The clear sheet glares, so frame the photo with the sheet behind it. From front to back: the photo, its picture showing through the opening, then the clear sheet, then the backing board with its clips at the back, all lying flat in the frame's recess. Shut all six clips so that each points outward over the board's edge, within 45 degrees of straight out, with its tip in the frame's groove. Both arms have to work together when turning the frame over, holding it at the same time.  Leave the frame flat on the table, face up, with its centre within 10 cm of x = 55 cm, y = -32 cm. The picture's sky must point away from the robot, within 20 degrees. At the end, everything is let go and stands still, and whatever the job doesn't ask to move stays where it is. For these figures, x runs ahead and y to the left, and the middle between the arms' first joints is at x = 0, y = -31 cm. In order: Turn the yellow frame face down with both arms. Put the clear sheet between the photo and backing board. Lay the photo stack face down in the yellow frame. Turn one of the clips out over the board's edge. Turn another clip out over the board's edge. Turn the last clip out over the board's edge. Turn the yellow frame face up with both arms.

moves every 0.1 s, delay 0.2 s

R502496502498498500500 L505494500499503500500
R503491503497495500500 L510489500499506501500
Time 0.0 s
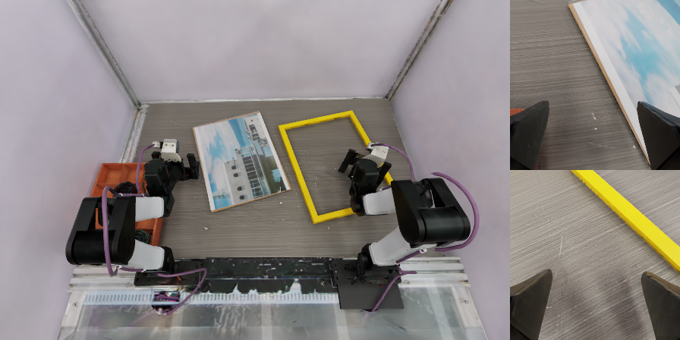C561 R591702370540533586590502457088 L431696374514532594599495487089

R506479508493490499491 L522474501498513502495
R511464515492485498491 L533456504499519503495
R513459522491482498488 L542450503500524503492
R512468520488479497494 L546457495498525503495
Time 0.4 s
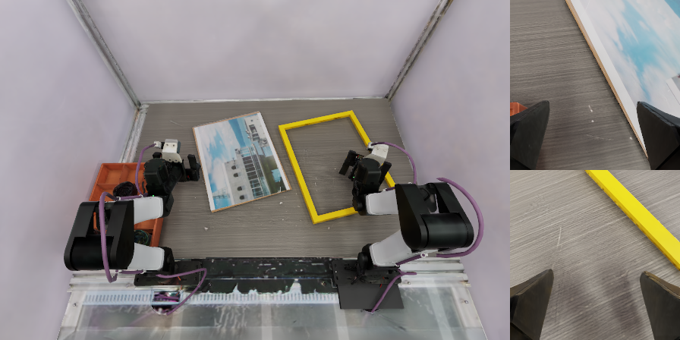C561 R592702370536538585592500461083 L433695372517536592598494484087

R505488511486481498500 L538479488494521503500
R506502509484481498493 L539493480492521504495
R508506513485481498493 L540495477494521504500
R512504516488483498495 L538492478496519503500
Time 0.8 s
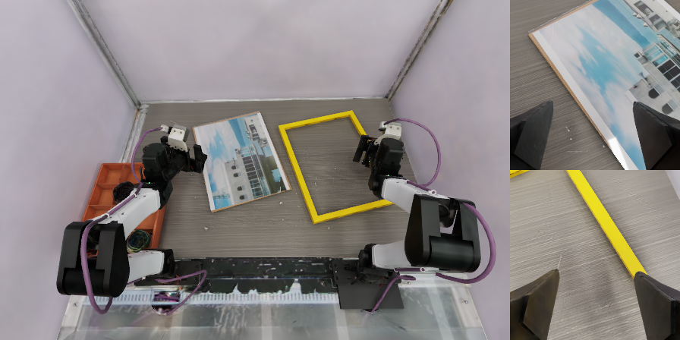C561 R598691377524543587597496475074 L444683373535536587593496464080

R514505519488482498493 L540487478499520502500
R514506519489481499494 L541484478499520502500
R514505519490482499500 L539484479500519502500
R513509517490482498493 L541484477500520502493
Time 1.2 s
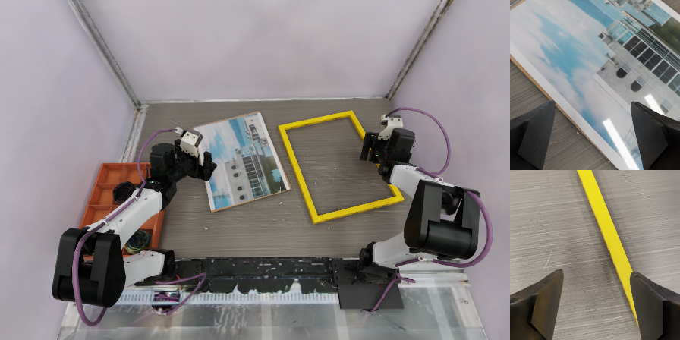C561 R602694381513555583599493490064 L454684365547544576586495449077

R510515513490482498493 L541485476500520502493
R507515511491483499495 L538486478500519502494
R507515509492485499500 L539485477500520501495
R506513507493486499500 L540484476500520501495
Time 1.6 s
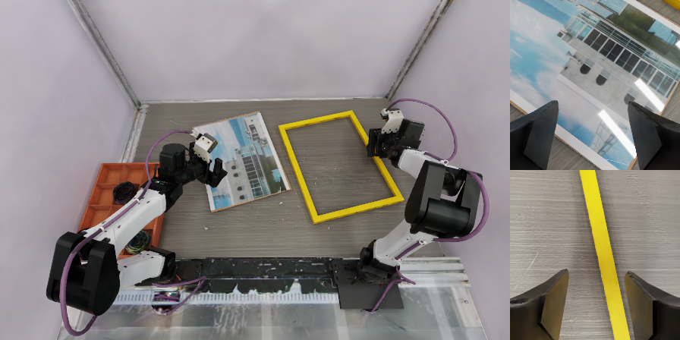C561 R606698386501563577599492505056 L466683358559547565576495435071

R505509507495488499500 L538484478500519501500
R504504505497491499500 L540485476499520501500
R504500503499494500500 L540487476499520501500
R503497503500496500500 L537490477498519501500
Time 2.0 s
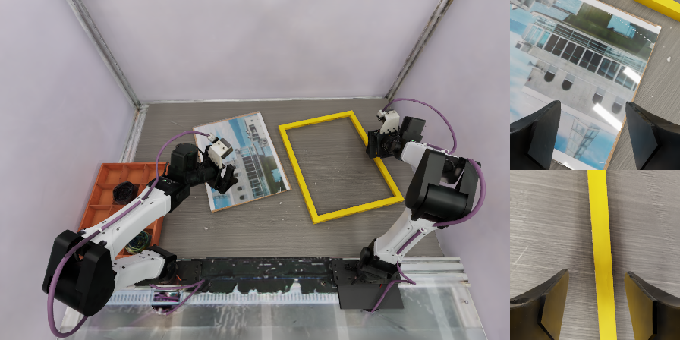C561 R608704388493570572598492518056 L476681351569550553563495423066

R504494505501497500500 L539492475497519502493
R504494506 L539492474497520502493
R504494505 L538490476498519501494
R504494505 L539490474498519501495
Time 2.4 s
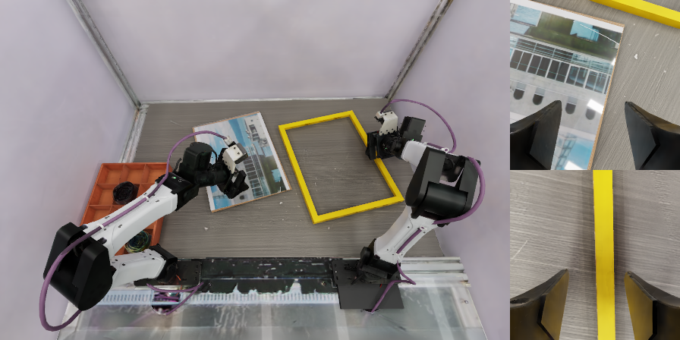C561 R607705387491571570597492521056 L487680344575553539549494413062

R504495504 L539491474497520501495
R503497503 L537491475497519501500
L534491477497518500500
L529492479498516500500
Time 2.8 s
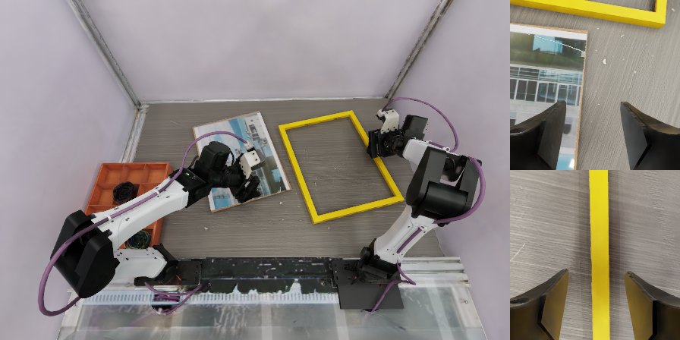C561 R609703389490570571597491522056 L498679337579556524534492406056

L526491481498514500500
L523491483499513500500
L520491485499511499500
L515492488499509499500
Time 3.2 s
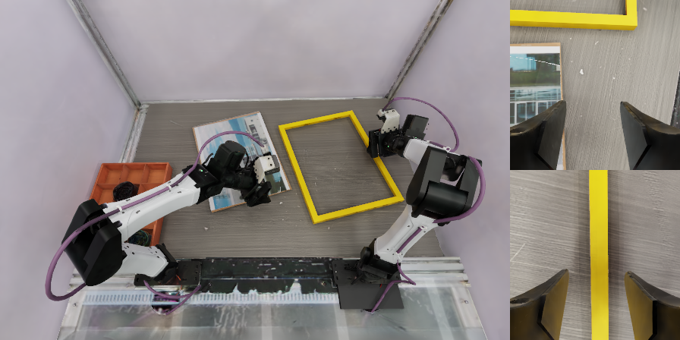C561 R609704389490570570597492523056 L506679332580558512522490403055

L514492489499508499495
L513491490499508498495
L514491490499508498500
L514491490499508498500
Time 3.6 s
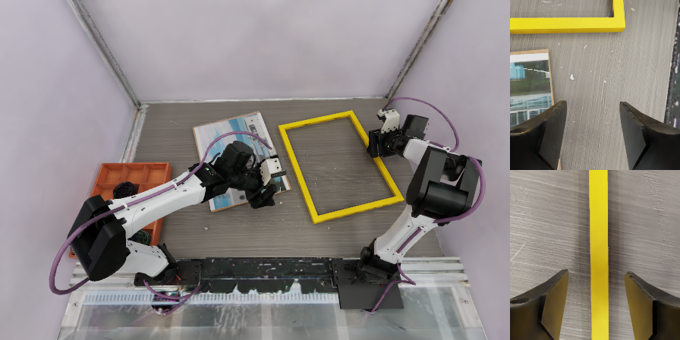C561 R609704389490570570597492523056 L509679329580559507517489402053

L515491490499508498500
L512491491500507498500
L510491493500506498500
L507492495500505498500
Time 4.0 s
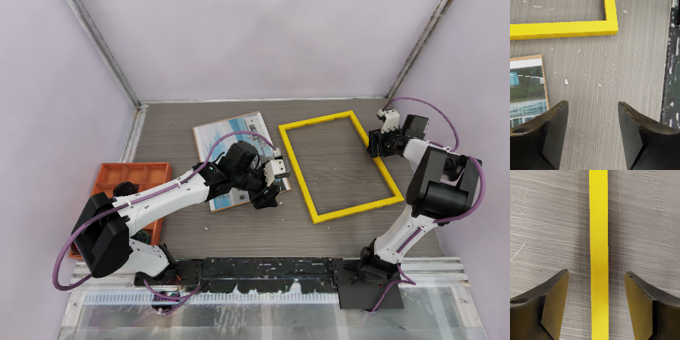C561 R609704389490570570597492523056 L511679328580559503513488402051

L507491496500505498500
L507492495500505498500
L507492496500505498500
L506493496500504498500
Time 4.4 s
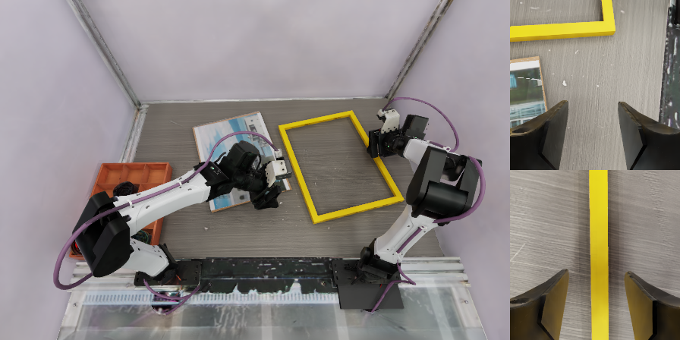C561 R609704389490570570597492523056 L512679327580560502512488401051

L504496496500503499500
L501499497
hold
hold
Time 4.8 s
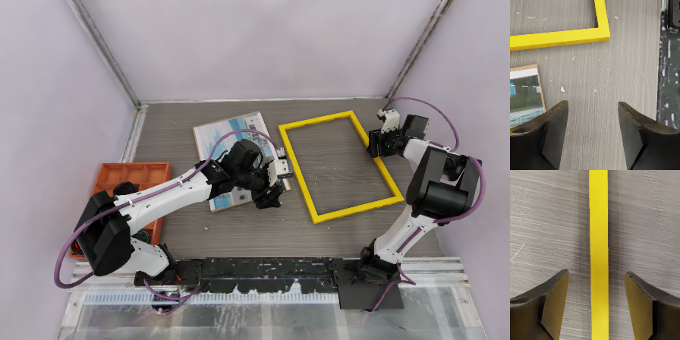C561 R609704389490570570597492523056 L513677326581558499508488401051

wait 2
R500502500
R500504500
R501509501
R502514502
R502519502
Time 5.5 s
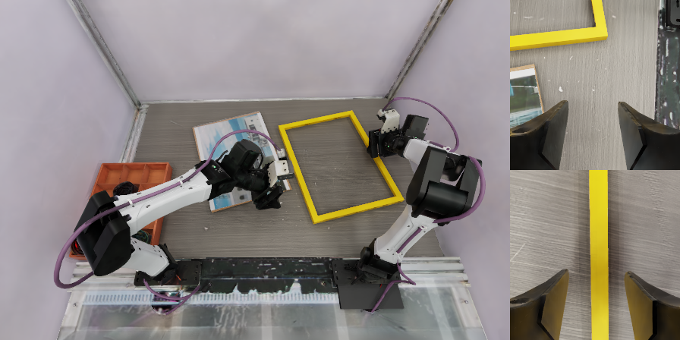C561 R609704389490570570597492523056 L513677326581558499507487401051

R502519501
R502515500
R501514499
R500514498
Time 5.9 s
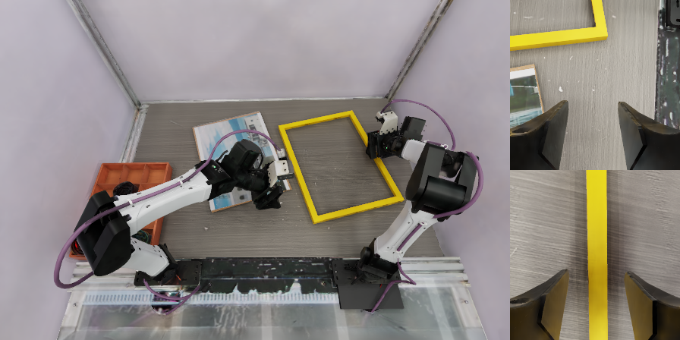C561 R609708390490570570597492522056 L513677326581558499507487401051

R500516497
R499516495
R499516494
R499516494
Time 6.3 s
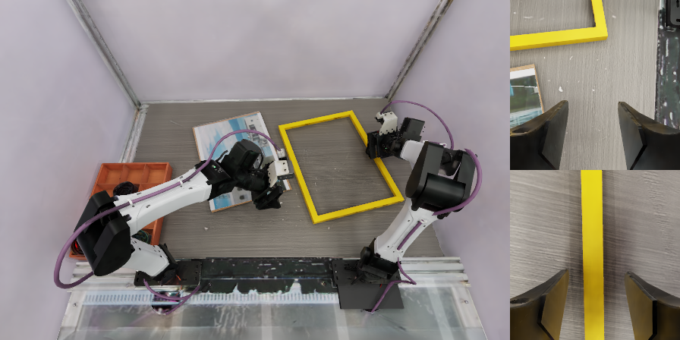C561 R610709392490569571597491522056 L513677326581558499507487401051

R498514493
R498513493
R497511492
R497510492
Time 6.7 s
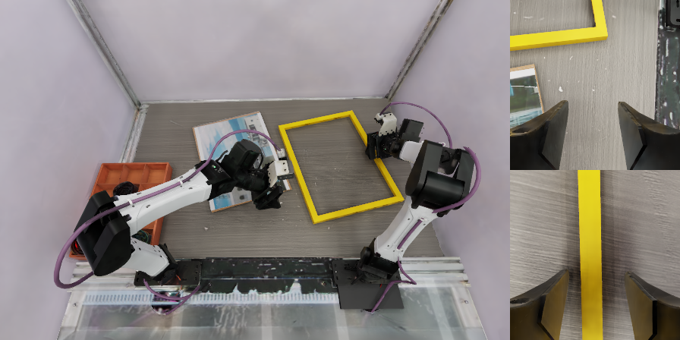C561 R610711392490569572597491522056 L513677326581558499507487401051

R497510492
R497510492
R497509493
R498505496
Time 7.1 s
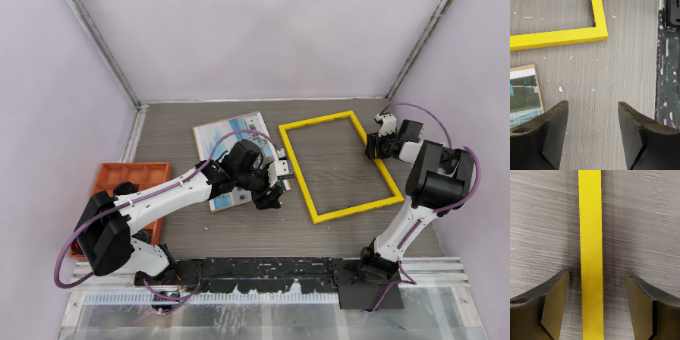C561 R610712392490569571597491522056 L513677326581558499507487401051

R498505496
R498505495
R498505495
R499505495
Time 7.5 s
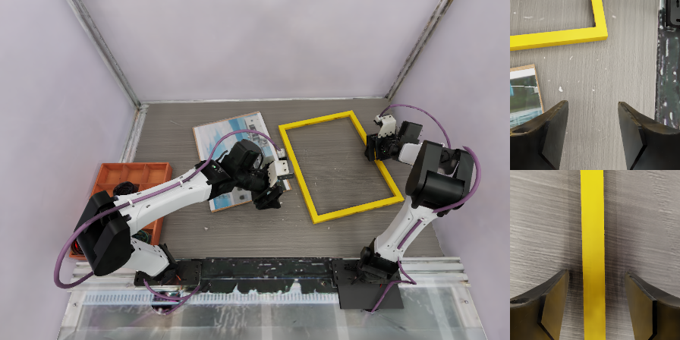C561 R610712391490568572597491522056 L513677326581558499507487401051

R499505495
R499505495
R499505495
R499505495
R499505495
R499504495498500500489
R499504495498500500489
R499503496498501499475
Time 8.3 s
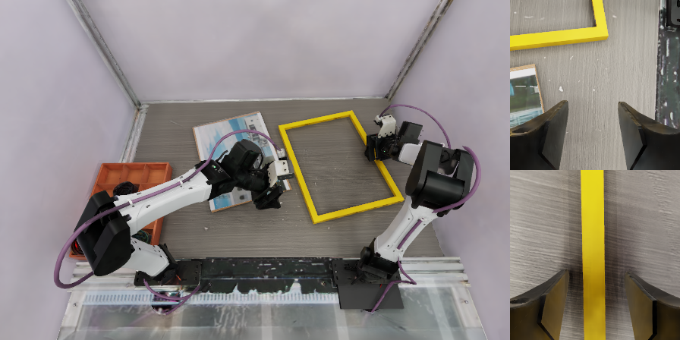C561 R610712391490568572597491522054 L513677326581558499508488401051

R502502497498502497481
R503502497498502496469
R505501498499503495481
R504501498499503495478
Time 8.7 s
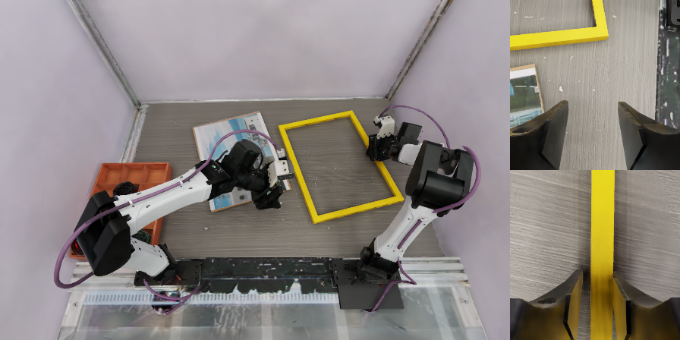C561 R608713391487568572597493524025 L513677326581558499508488401051

R504500498499503495481
R505500498499503496481
R506500498498503496481
R505495497499503493490
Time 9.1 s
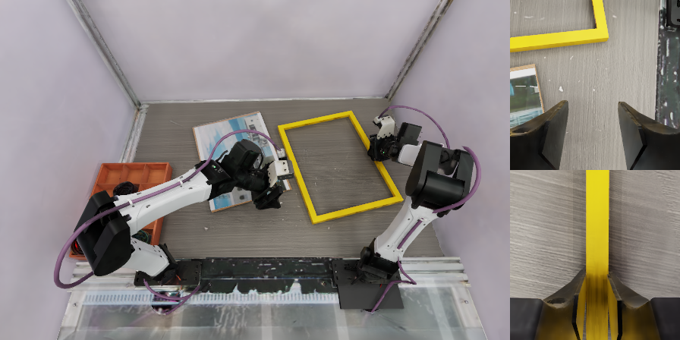C561 R609713391488568572597492524020 L513677326581558499508488401051

R503490497499502491490
R502481497501503486490 L506501500
R501471498502502482490 L510503499
R500462501504501479490 L521507498
R500452506507499478490 L531510495
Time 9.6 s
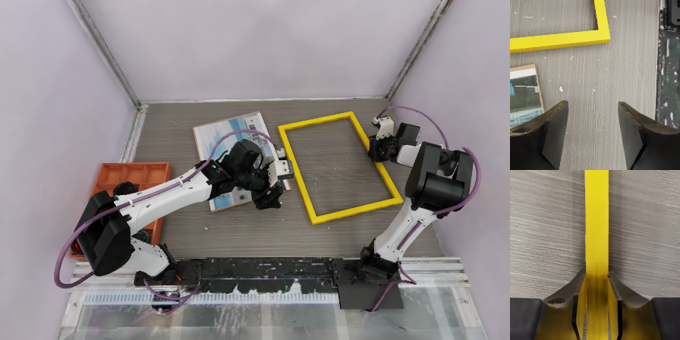C561 R609713389493570571597488522020 L514677326581558499508488401051

R501441513512498476490 L538511495
R502430518515497475490 L540510496
R501422520517497473490 L538508498501498498500
R500417520517497472490 L536506499501498497500
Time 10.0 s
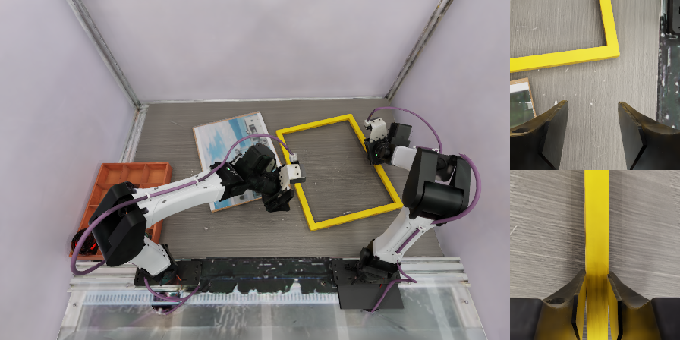C561 R606709384504574567594475523020 L522681324580560497506487401051

R502431519516497478490 L525502500501498497500
R503439518515498481490 L519500501501498498500
R500438516515498481490 L520501500
R495430514515498479490 L526502498
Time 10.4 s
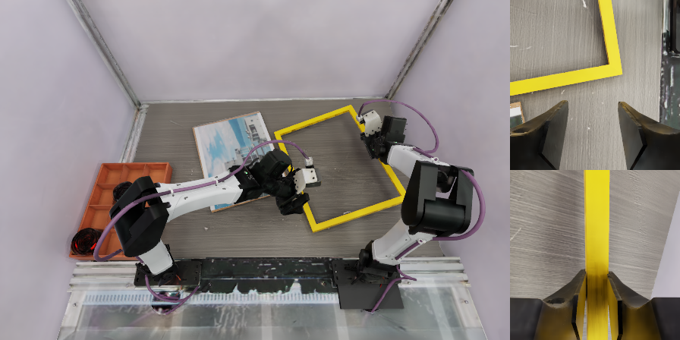C561 R605697385515569571587456524020 L531685324580560498507487401051

R491422514516498478490 L528506496
R487417513517497477490 L528508495
R486417512517498477490 L527508496
R491430512516499482490 L520503498
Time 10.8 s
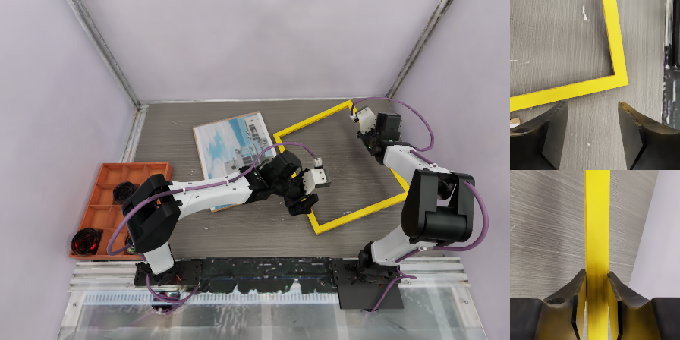C561 R602689384524564573578443525020 L538686324580559499507488401051

R491432512516499483490 L519502497
R490429510516500481490 L521503497
R486422509516499478490 L528505497
R489428509516499481490 L522505496
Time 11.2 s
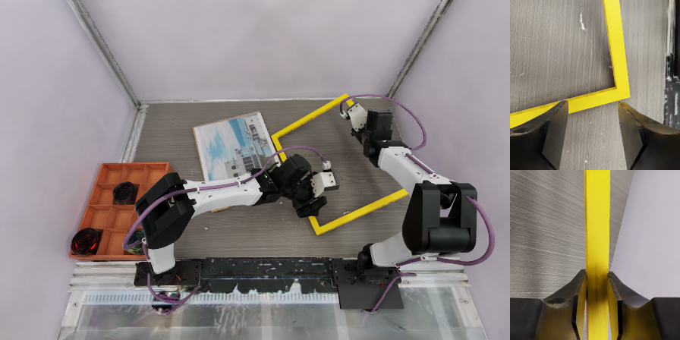C561 R598680384531558576569432524020 L544688323580560499508488401051

R491431509515499482490 L518506495
R493435507514500483490 L516504496
R491434507515500482490 L520502498
R490434506515500482490 L520503496
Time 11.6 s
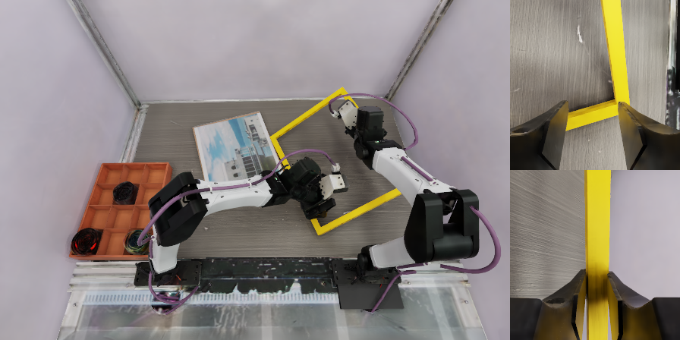C561 R593671384536550579559422522020 L550691323580560499508488401051

R492437506514500484490 L517505495
R494442505513500486490 L513504496
R497447505512501489490 L510502497
R498449504512501490490 L509500497
